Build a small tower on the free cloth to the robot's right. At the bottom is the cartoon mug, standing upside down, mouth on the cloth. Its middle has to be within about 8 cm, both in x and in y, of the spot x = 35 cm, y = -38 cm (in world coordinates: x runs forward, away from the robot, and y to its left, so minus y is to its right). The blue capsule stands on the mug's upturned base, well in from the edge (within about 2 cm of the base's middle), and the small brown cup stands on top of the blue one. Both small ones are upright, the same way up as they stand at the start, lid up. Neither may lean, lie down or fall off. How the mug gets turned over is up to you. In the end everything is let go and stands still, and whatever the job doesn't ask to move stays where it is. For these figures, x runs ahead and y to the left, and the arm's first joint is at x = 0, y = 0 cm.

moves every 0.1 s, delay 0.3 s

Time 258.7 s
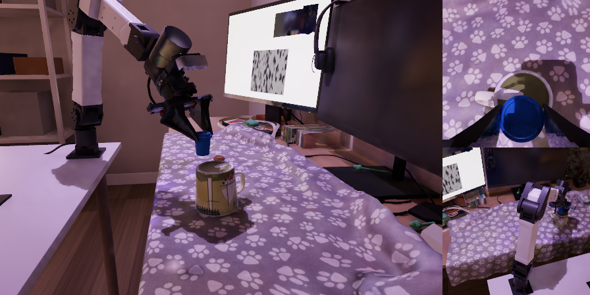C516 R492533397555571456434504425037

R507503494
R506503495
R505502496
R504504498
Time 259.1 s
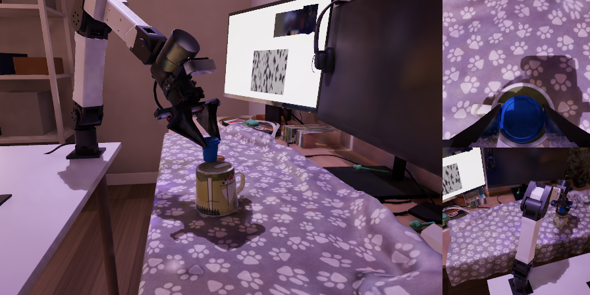C516 R496536393554572456434504425037

R503506499
R503508499
R503505499
R502503500
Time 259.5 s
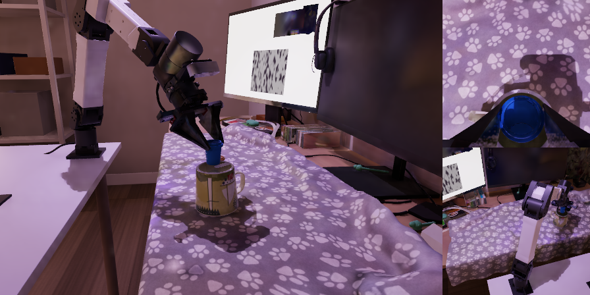C516 R497537392554572456434504425037

R501502501
R500502501
R500502501
R500502501
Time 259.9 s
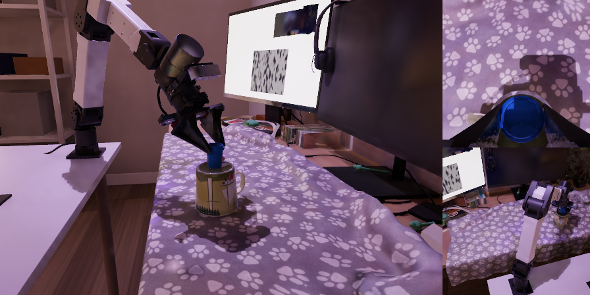C516 R498538391554572456434504425037

R500502501
hold
R500502501
R500501501
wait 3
R500501501501500501522
R500501501501500501522
R500500501500500500515
R501496499
R501496498
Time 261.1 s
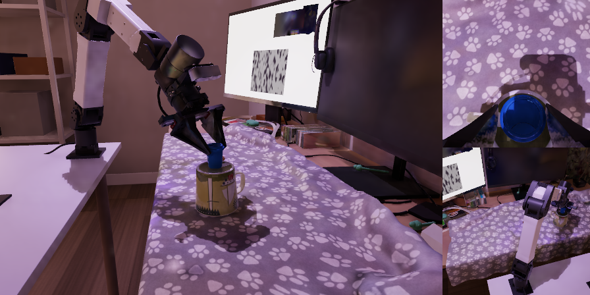C516 R498539391554573457434504425049

R501496499
R500497499
R498495501
R496492504
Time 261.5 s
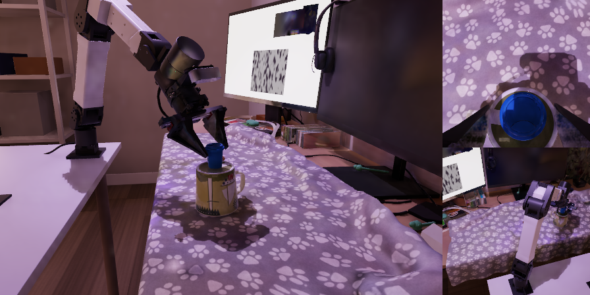C516 R498539391554573457434504425057

R488484511
R480478518
R481484527501496501500
R485494534501493502500
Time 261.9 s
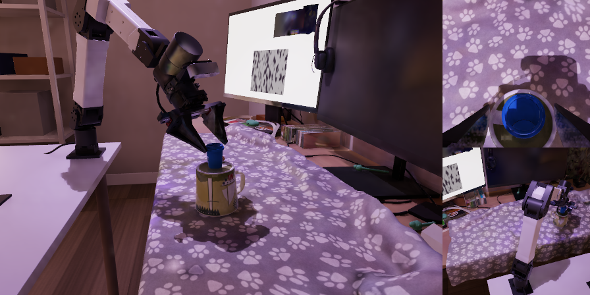C516 R497536392555571456434504425057

R489502532501493502500
R494507532500493501500
R496512533499492501500
R499514535499491500500
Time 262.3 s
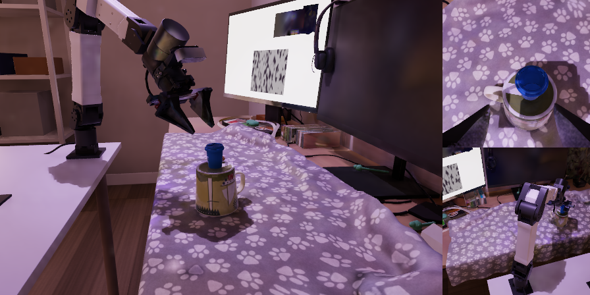C516 R491530402557572459438504422057

R500508523499494499500
R501508522499494499500
R500512527499493500500
R500516534499491500500
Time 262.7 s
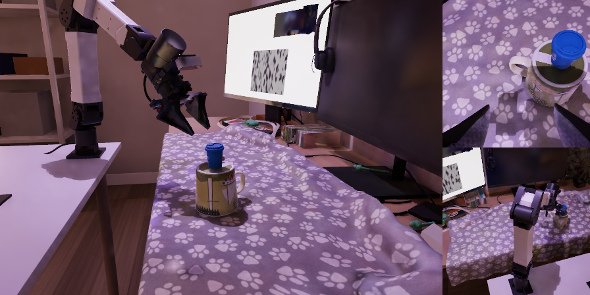C516 R489534415560572465446503416057

R501510523499494500500
R502509522499495499500
R501513527499493499500
R501517533499492500500
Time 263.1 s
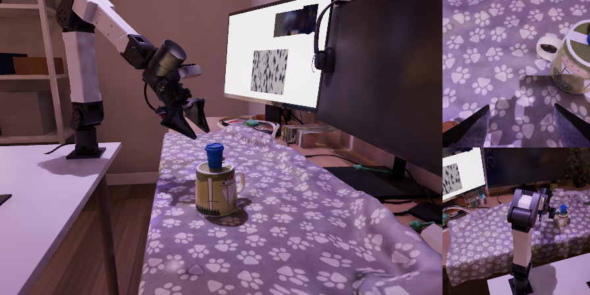C516 R489539426563572470455502411057

R501510521499495500500
R501509518499496500500
R501510519499495499500
R501511521499495500500
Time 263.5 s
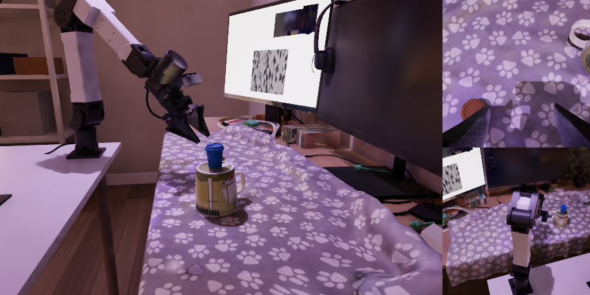C516 R489544437565572476464502407057

R501508517499496499500
R501507513499497499500
R500506509
R500504507499499500500
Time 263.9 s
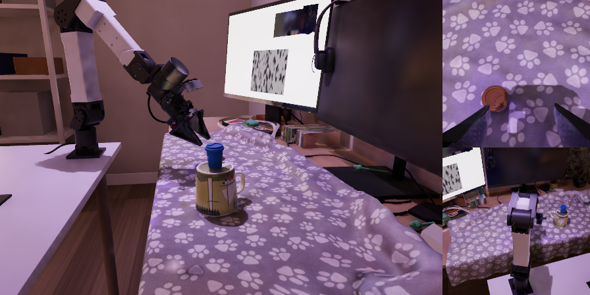C516 R490548444567572480470501405057

R500505506500499501500
R500505505500499501500
R499505506
R499505506500499500500
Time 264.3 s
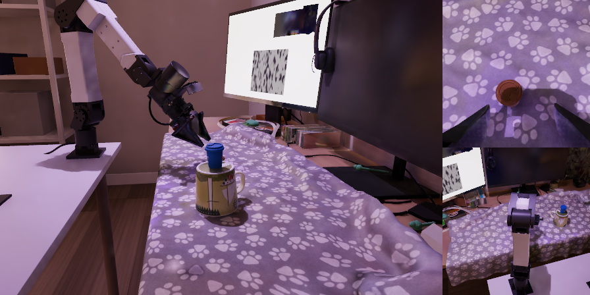C516 R490550448568571482474500404057

R499505505
R500503502
hold
hold
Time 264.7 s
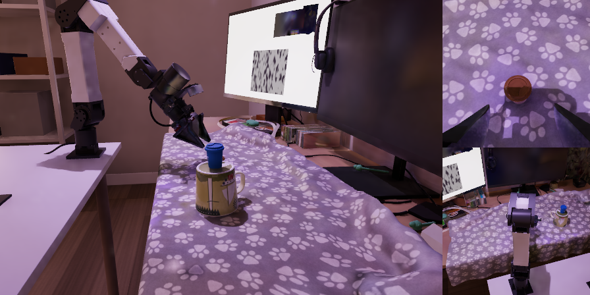C516 R490551451568571483476500403057

hold
hold
hold
R503505499
R507508498
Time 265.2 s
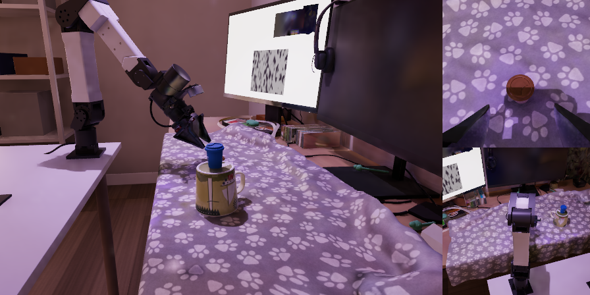C516 R490552451568571483476500403057

R515514496
R522517495
R523518495
R522516495
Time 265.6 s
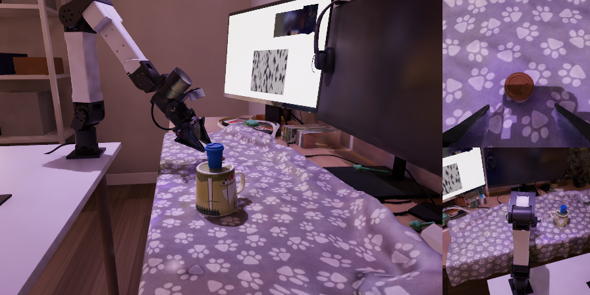C516 R492555451567572483475500403057

R515509496
R508504498
R503500500499499499463
R502499500499499499463
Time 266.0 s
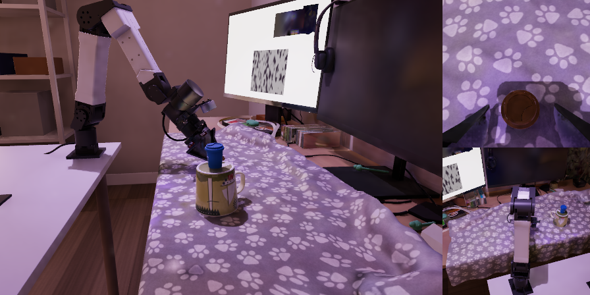C516 R499562449567572483475500403057

R501499500500500500476
R500500500500500500488
R500501500500500501488
R500500500500500500488
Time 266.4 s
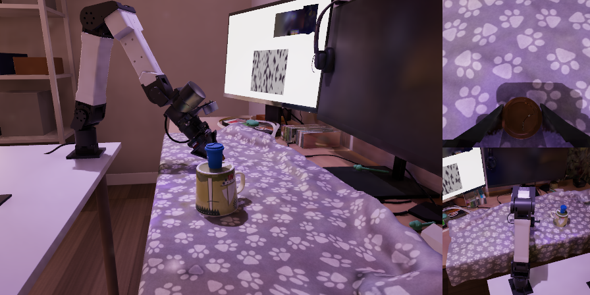C516 R500563449568571483475500403033

R499491498
R499483496500501500490
R497467486500505501490
R493457476501509501490
R488457465501512502490
R486462460501513503490
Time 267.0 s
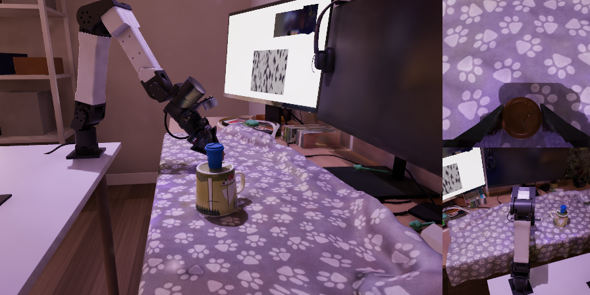C516 R500558448568571482475500403033

R484468455502513503490
R484470453502512502490
R485477459502510502490
R488482466502508502490
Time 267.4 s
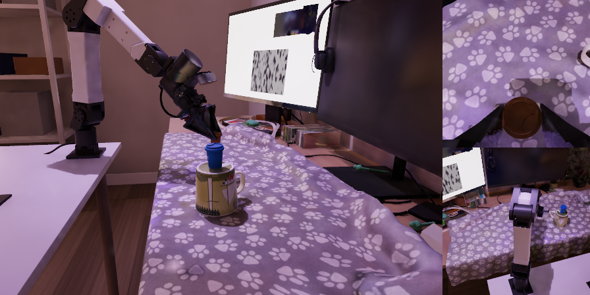C516 R498541434564571472461500408033

R490485469502507501490
R493491481501504501490
R494492482501504501490
R495492480501504501490
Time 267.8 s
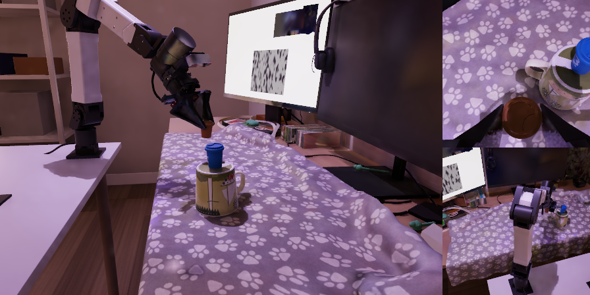C516 R493532417559572464447500415033

R494491477500505501490
R494493483501503501490
R495494486501503501490
R497496490
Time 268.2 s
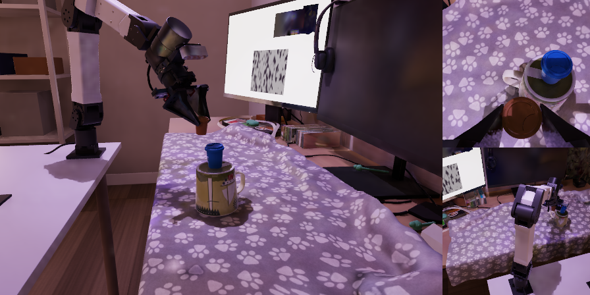C516 R491528409556573461442501419033

R498497493
R498497493500501500490
R498497493
R498497493500501500490
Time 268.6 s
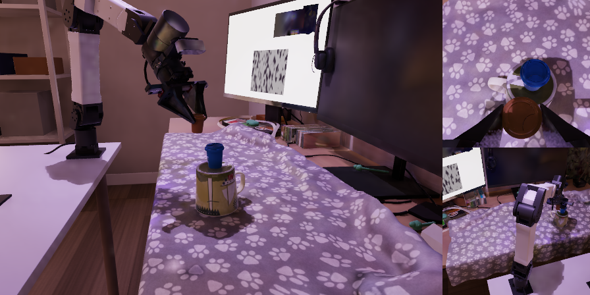C516 R489526404553574459439500421033

R498497493501502500490
R499497493
R499498496
hold
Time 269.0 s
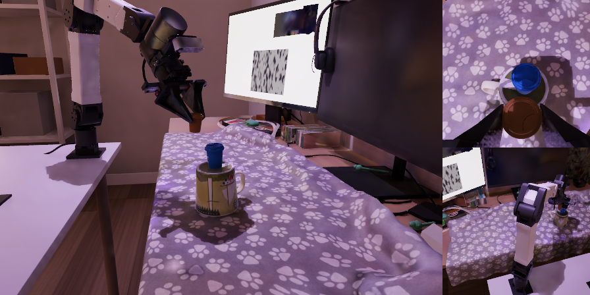C516 R488525401553574458437500422033

hold
hold
R510500492500500499490
R517501485500500498490
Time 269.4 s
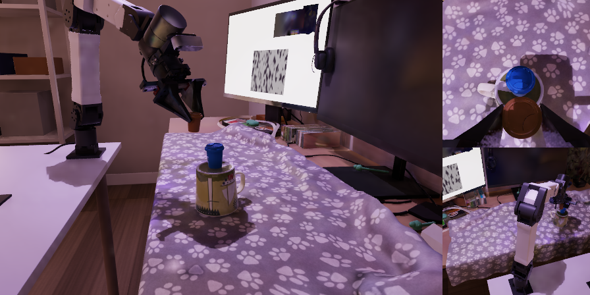C516 R488525400552574457436500423033

R514501488
R512502490500500497490
R512504491500500496490
R511506491501500496490
R510503492501500497490
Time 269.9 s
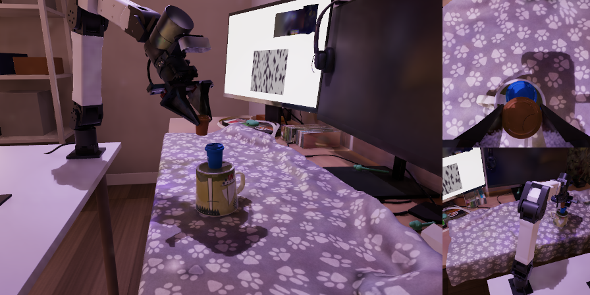C516 R492525396553574458437501423033

R508501493
R507502494500501498490
R505502495
R504503497
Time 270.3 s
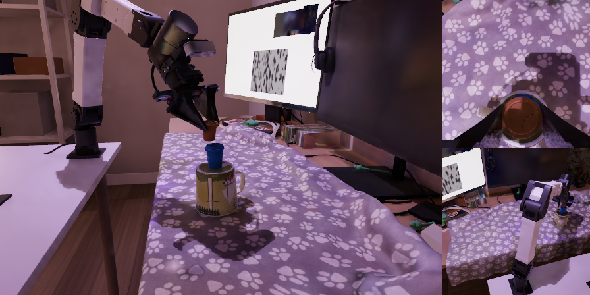C516 R496527393555572458437503422033

R503505497
R503506498
R502505499
R501503500
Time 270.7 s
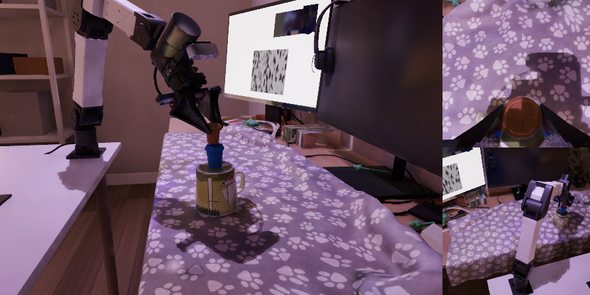C516 R498529391556572458437504423033

R500503500
R500503500
R500503500
R500503500
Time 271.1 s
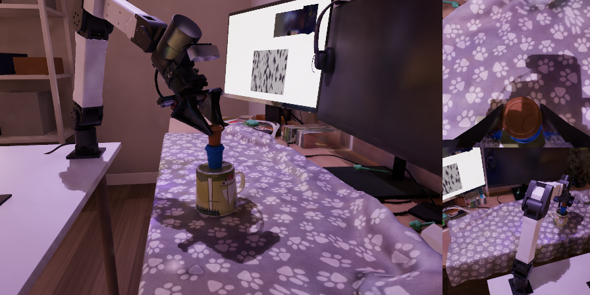C516 R498529391556571458437504423033

R500502501
R499502501
R499502501
R499502501
R499502501
R499502501
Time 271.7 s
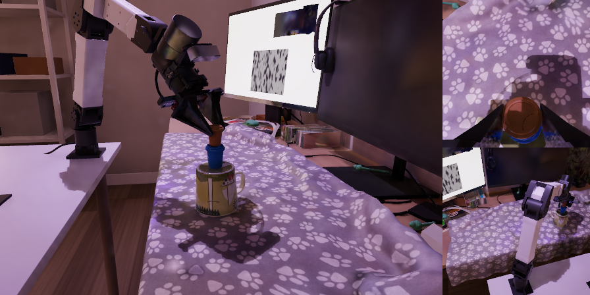C516 R498529391556571458436505423033

hold
R499502501500499500526
R499501501500500500526
R500499500500500500518
R503494498
R503495498
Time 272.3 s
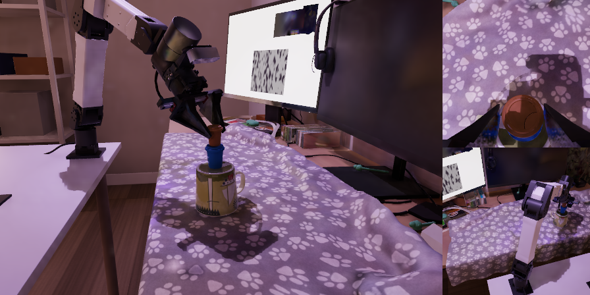C516 R498531391556572458436505423047

R501497498
R501498499
R496490503
R490483507
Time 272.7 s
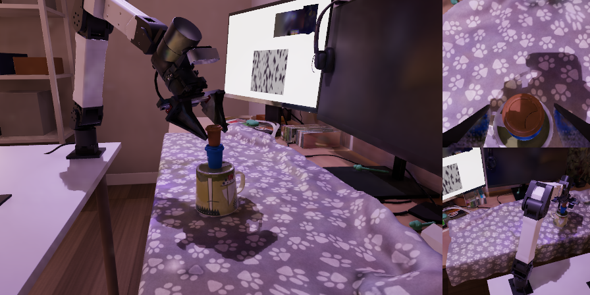C516 R498530391556572458436505423057

R480470515
R473463520
R476469518
R481480514
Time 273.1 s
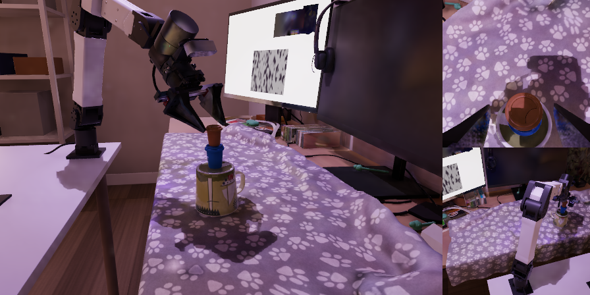C516 R496525393557571458436505423057

R489494508
R495499504
R498501501
R498501501
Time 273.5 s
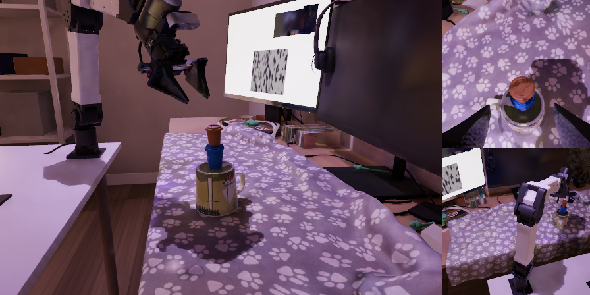C516 R489514398557570457436505423057

R498501501
hold
hold
hold
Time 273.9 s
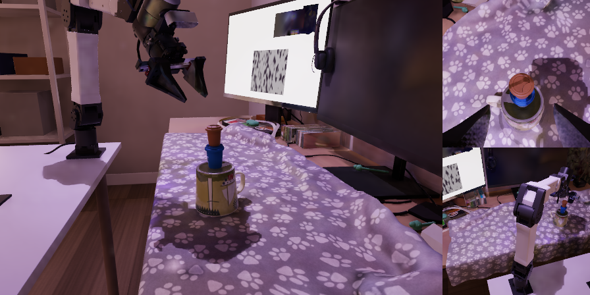C516 R488514399556571458436505423057

hold
hold
hold
hold
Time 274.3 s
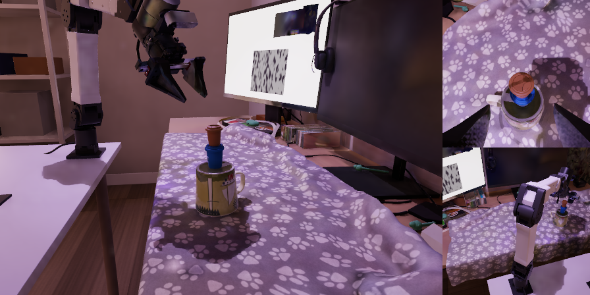C516 R488514399556571458436505423057

hold
hold
hold
hold
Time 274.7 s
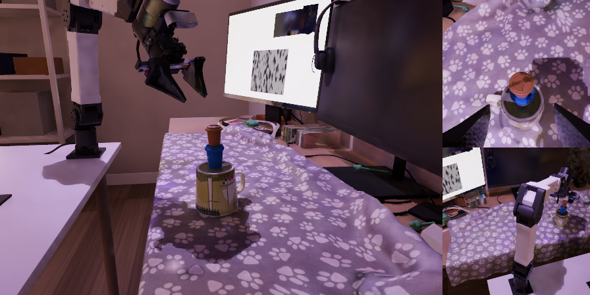C516 R488514399556571458436505423057

hold
hold
hold
hold
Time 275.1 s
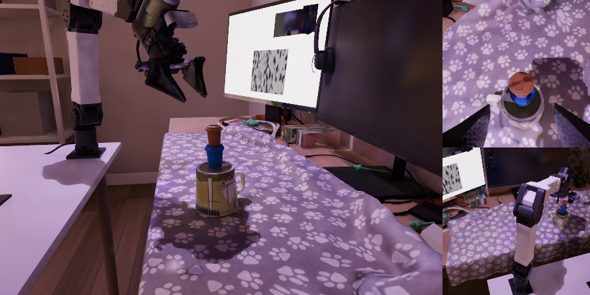C516 R488514399556571458436505423057

done
